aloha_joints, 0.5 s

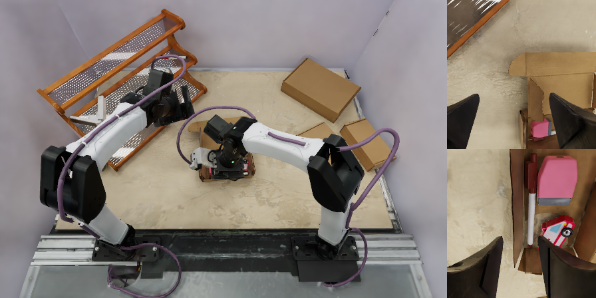R joints 50 110 83 -54 -10 -46, 233 -21 67, -5 23 -97, 99 11 -2, 44. L joints -20 95 75 -31 -4 -31, 402 154 152, 62 -15 -77, 11 -95 28, 86. Camera -114 13 861, 48 -1 -88, 0 -100 1
[-0.348, 1.653, 1.316, -0.535, -0.075, -0.542, 0.99, 0.866, 1.913, 1.443, -0.950, -0.180, -0.799, 0.51]

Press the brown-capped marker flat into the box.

[-0.348, 1.653, 1.316, -0.535, -0.075, -0.542, 0.99, 0.862, 1.966, 1.337, -0.778, -0.167, -0.787, 0.50]
